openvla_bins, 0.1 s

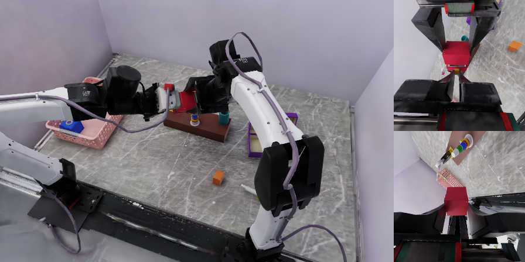R -21 -88 766, -40 15 91, 19 98 -8, 54. L -81 -77 773, 77 -9 63, 17 98 -7, 11. Camera 799, -1 -62 -78

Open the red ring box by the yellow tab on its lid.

130 128 127 125 111 129 37 127 127 129 131 144 127 0
